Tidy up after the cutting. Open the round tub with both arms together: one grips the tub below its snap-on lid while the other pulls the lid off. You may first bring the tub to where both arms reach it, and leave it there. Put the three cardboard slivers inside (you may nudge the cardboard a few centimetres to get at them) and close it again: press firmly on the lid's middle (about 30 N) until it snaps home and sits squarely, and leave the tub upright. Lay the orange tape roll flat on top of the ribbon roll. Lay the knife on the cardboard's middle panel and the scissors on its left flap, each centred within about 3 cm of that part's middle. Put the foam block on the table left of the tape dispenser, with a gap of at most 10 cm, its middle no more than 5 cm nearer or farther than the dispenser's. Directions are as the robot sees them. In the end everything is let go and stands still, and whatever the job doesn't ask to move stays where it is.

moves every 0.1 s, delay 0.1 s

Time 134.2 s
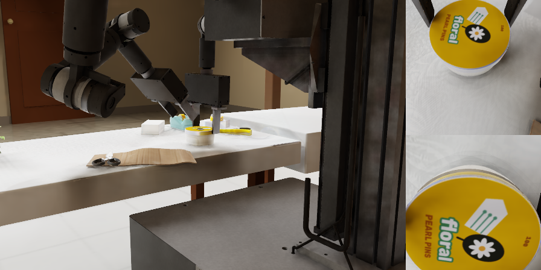C511 R505560562498600502564503423084e572493566 L489546548552574542563500423086e434516456

R500503499e502498504
R500503499e502498505
R501503500
R500500500
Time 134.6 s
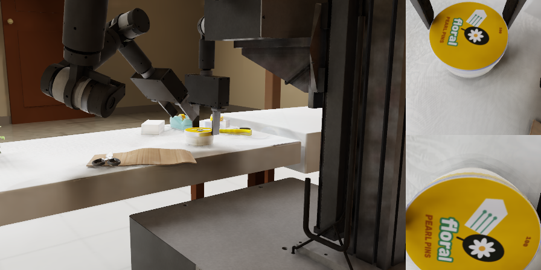C511 R504561562498600503564504424084e572493567 L489546548552574542563500423086e434516456

R500500500
hold
hold
R500500500500500500514
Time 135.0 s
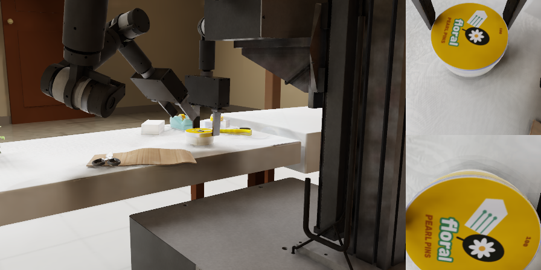C511 R505561562498600502564503423084e573493567 L489546548552574542563500423086e434516456

hold
hold
hold
hold
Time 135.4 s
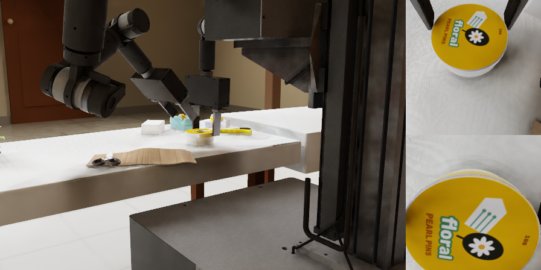C511 R505561562498600502564503423087e573493567 L489546548552574542563500423086e434516456

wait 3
R502500502
R504499504
R505499504
R503489501
R501478500
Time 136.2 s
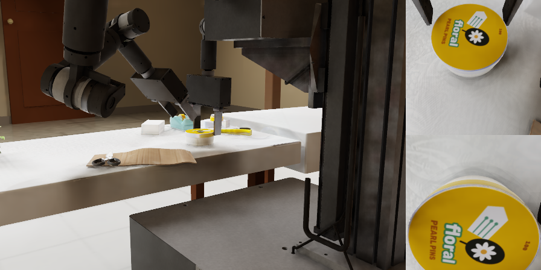C511 R506560563498600502564503423087e574493568 L489546548552574542563500423086e434516456

R500485500
R500496500
hold
hold
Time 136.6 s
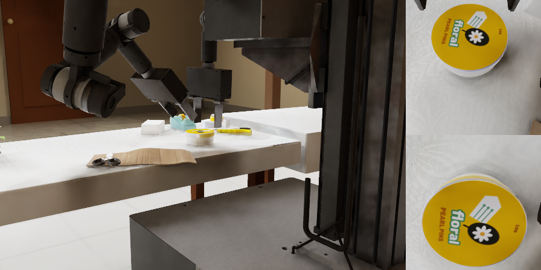C511 R506555564498600503564504423087e573491569 L489546548552574542563500423086e434516456

hold
R496501497500500500460
R493502495500500500460
R493502494499500500460
R494501495499500499460
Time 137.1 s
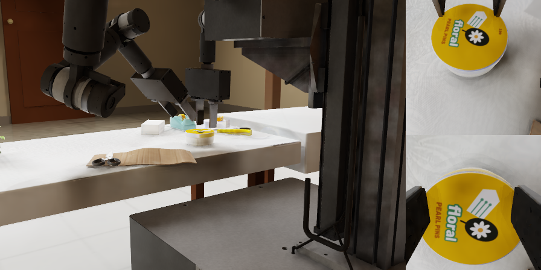C511 R505556562498600502564503423043e572491568 L489546548552574542563500423086e434516456

R494501495500500499467
R494501495500500500482
R495501496
R496501497
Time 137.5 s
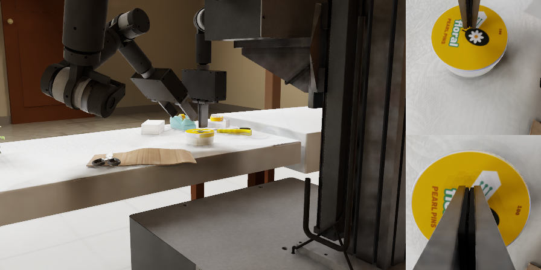C511 R502556560499600501563502423000e569489565 L489546548552574542563500423086e434516456

R496500497
R496500497
R497501497
R497501497
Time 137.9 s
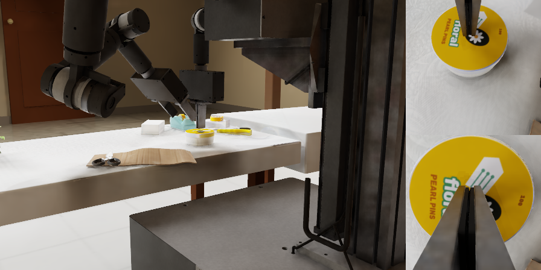C511 R501557559499600501563502423000e568489564 L489546548552574542563500423086e434516456

R498500498
R500501500
R500502500
R500503500
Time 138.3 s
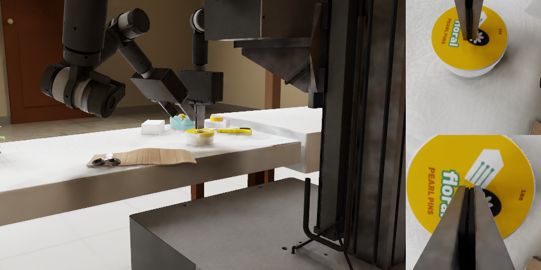C511 R500557558499600501564502423000e567489563 L489546548552574542563500423086e434516456

R500503500
R500502500
R500502500
R499502499
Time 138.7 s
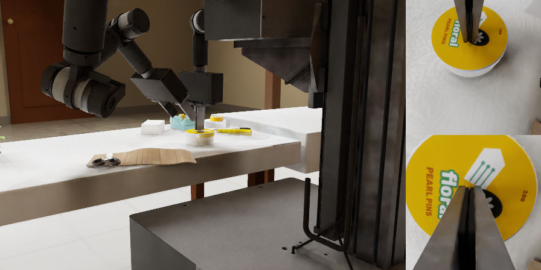C511 R500558558499600501564502423000e567489563 L489546548552574542563500423086e434516456

R499502499e499496501
R500502500
R500502500
R500503500
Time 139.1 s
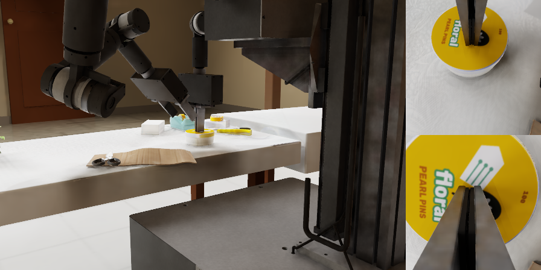C511 R500559558499600501564501423000e567488563 L489546548552574542563500423086e434516456

R500503500
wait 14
R499502500
hold
hold
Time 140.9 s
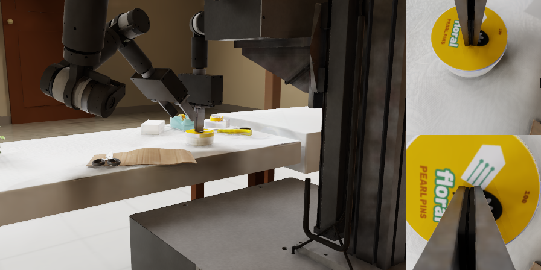C511 R500559558499600501564502423000e567488563 L489546548552574542563500423086e434516456

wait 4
R500485500
R500470500
R500500500
R500500500
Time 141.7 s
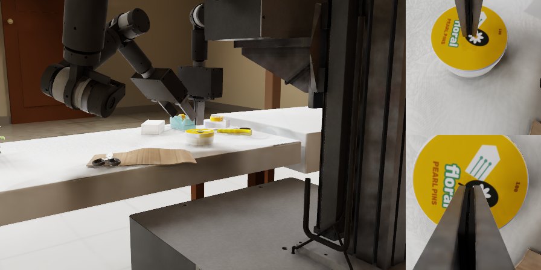C511 R499555558499600502564502423000e567486564 L489546548552574542563500423086e434516456

R501491500
R500495501
hold
hold
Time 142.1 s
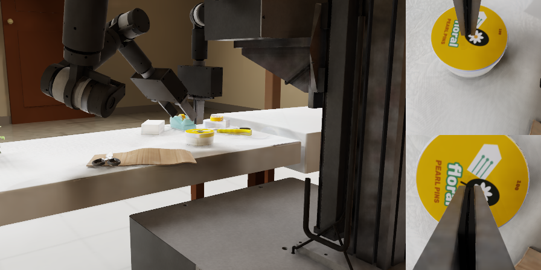C511 R499553558498600502564502423000e567486565 L489546548552574542563500423086e434516456

hold
hold
R503497503503492500540 L499500500498497500464
R507494507505485501540 L497499500497493500464
R508493509506483501539 L497499501497492500486
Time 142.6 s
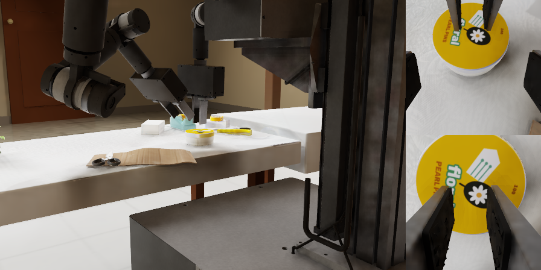C511 R500552559498600504570504429030e568486566 L488546549551575543566498425059e434516456

R508493510506483500518 L497500501497492499500
R508494509506483501500 L497500500497492499500
R509496509506483501500e511510507 L497500500496493500500
R509497510506483501500e512512506 L498500501496493500500
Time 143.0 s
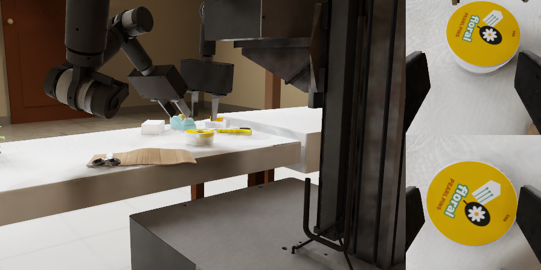C511 R504550563494599512586511451058e572487571 L487545549546577545575494434052e436517456

R509498511506483501500 L497499501497492499500
R510500510506483501500 L497500500497492499500
R510501510506483501500 L497500500497493500500
R506502506503491500500e509511500 L499500501498496500500
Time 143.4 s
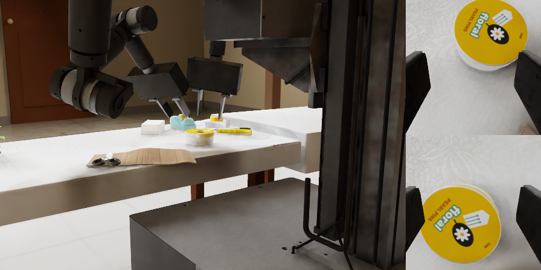C511 R508549567489597520596516477059e578491574 L486545550541579546582490444052e438517457

R506501507503491500500e509513498 L499500501498496500500
R508501509505485501500 L497499500497493499500
R506501506503491500500 L498499500498496499500
R506501506503490500500 L499500501498496500500
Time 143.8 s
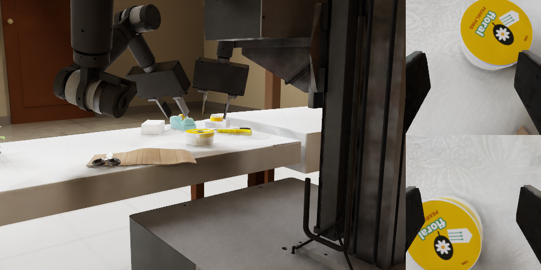C511 R511549570485596523598517494059e583495576 L485545550538580546586488451052e440518458

R508501509506485501500e517512504 L498500501497493500500
R506501506504491501500e511513498 L498500500498496500500
R506502505503491501500 L498500500498496500500
R508501509505485501500 L497499501497493499500
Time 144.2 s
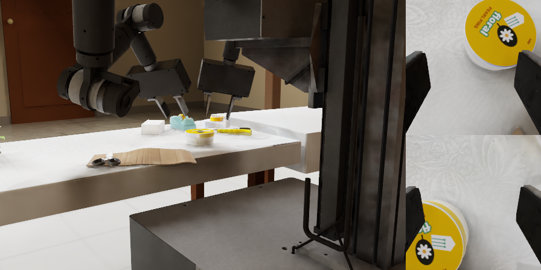C511 R514550573479594526598518512059e588498577 L484545550535581546589486458052e441518459

R506501506503491500500 L499499501499495499500
R506501506503491500500e513508501 L499500500499495500500
R508501509505484501500e521510503 L497501500497493500500
R505501506503490501500 L498500500498496500500e497497503
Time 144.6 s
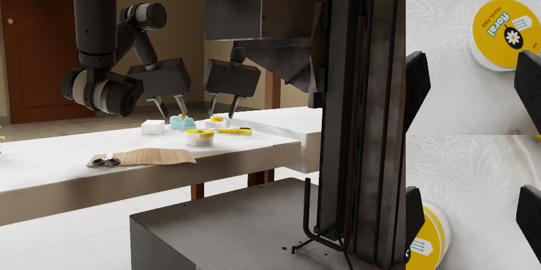C511 R517550576474593527593517532059e595500580 L483545550531583547593484467052e443518460

R506501506503491500500 L498499500498496500500e497496504
R508501508505485501500 L497499501497493499500
R509502510506484501500 L497499501496492499500
R510502510506484501500e526506504 L497500500496491500500
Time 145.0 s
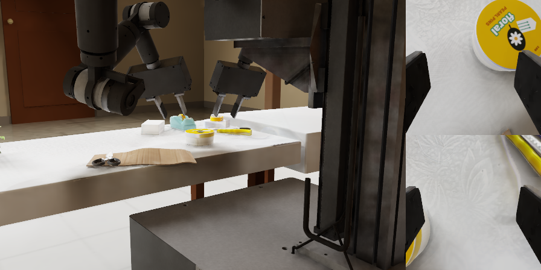C511 R520550579467590528585515551059e604501583 L483545550528584546595481476052e444517461

R510501510506484501500e527507502 L497500501496491500500
R510501510506484501500 L497499501496491499500
R510501510505484501500 L497499501496491499500e498495506
R510502510505484500500 L496499500496491499500e496494507
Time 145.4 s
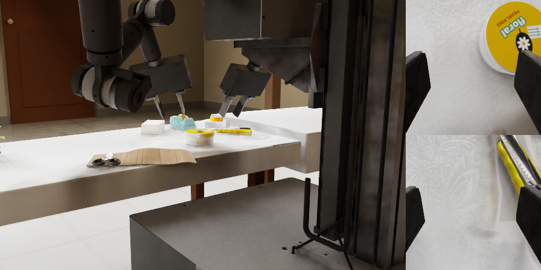C511 R524551584459587527568510572059e616502586 L482545550523587544597479491052e446516464

R510502510506484500500 L496499500496490500500
R510501510506484501500e529501499 L496500501496490500500
R506501506503490501500e518505496 L498499501498494500500
R504502504502494500500 L497499501496491499500
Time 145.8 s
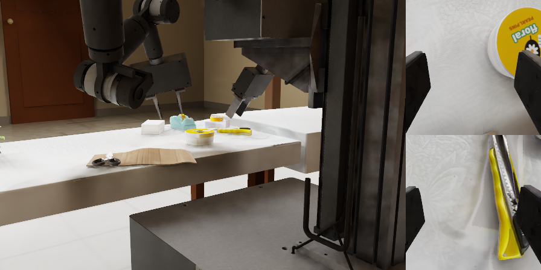C511 R528552588452585523549504587059e627501587 L480545550517589541598479506052e447514467

R505501505503492500500 L494499501493485498500e500489512
R505502505503491501500 L494498501493484499500e498487514
R505502505503492501500 L493498501493484500500
R506503505501496500500e510505495 L494498501493483499500
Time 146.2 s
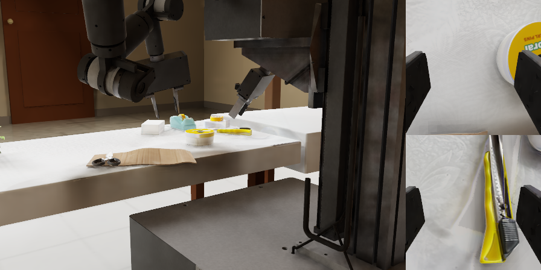C511 R529552590449583521538500592059e633500587 L477544551510593535593479529052e448510472

R505503505e507508493 L495498501493483499500
R505504504 L495499501493485499500e496484513
R504504503 L495499501494486499500e491482512
R502502502 L495498501496491500500
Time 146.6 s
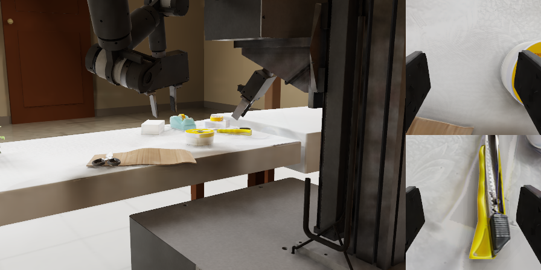C511 R531553591448583520536500593059e636501586 L475544551504596526582482554052e451505477

R502502502 L496499500496491499500
R503503503 L496499500495488499500
R503502503e503507494 L496499501495489499500e493484509
R502502502e502508493 L497499501495490499500e489482509
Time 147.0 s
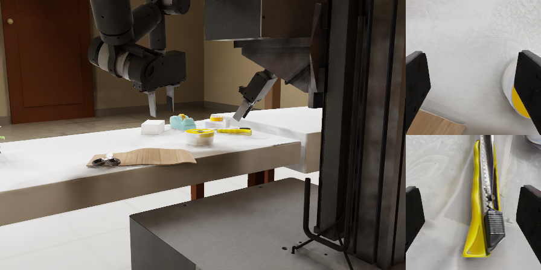C511 R532554592448583520536500593059e638501585 L473544551502598520572485567052e451501480

R502503501 L495499500496490500500
R502502502 L496499500496491500500
R502501501 L498499501497494499500
R502501501 L498499501498494499500e492488505
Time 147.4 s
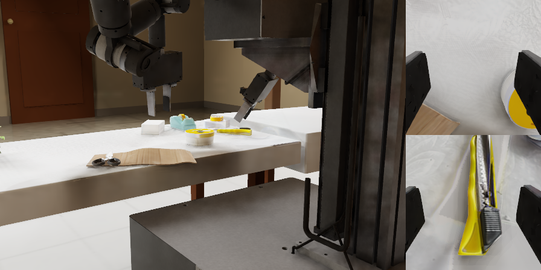C511 R533555593448583520536500593059e639503584 L472544551500599514562489578052e449495484

R501502502 L498499500497493500500e490485506
R501502501e501507494 L497499500497494500500
R502501501e501507494 L498499501497494499500
R501502501 L498499500497493499500
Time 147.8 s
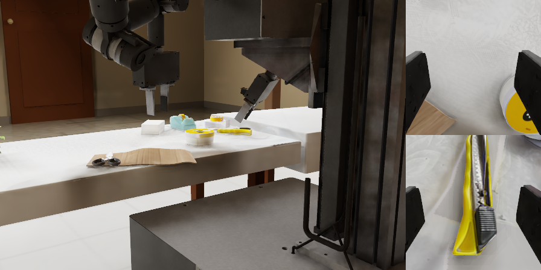C511 R534555594448583520536500593059e640504583 L470543551499600509554493584052e448491486

L499499500499496500500
R501501501 L499499501499497500500e493490503
L498500500497494499500e493486505
R501501501 L497499500497493499500
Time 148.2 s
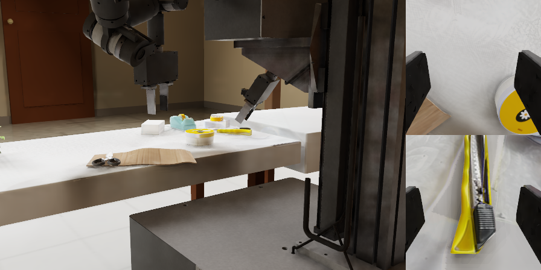C511 R534556594448583520536500593059e640505582 L470543551500600506547495588052e448488487

L499499501498496500500
R501501501 L499500500498496500500
R502501501 L498500500498494500500
R502501501e502504496 L498499500497494499500e498489504
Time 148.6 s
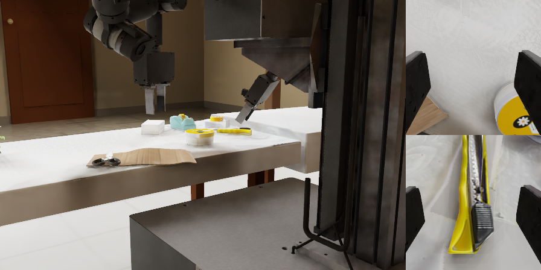C511 R535557594448583520536500593059e640505582 L469543551499600502540498592052e448485489

R501501501e501504496 L499499500498496499500e496489503
hold
hold
hold
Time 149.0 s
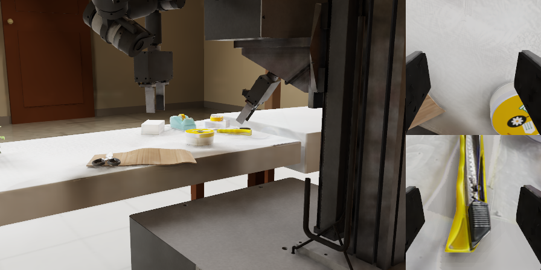C511 R535557595448583520536500593059e641506581 L469542552500600500535500594052e447482490

hold
R498504501
R497507501500501500500
R497508501
R497507501
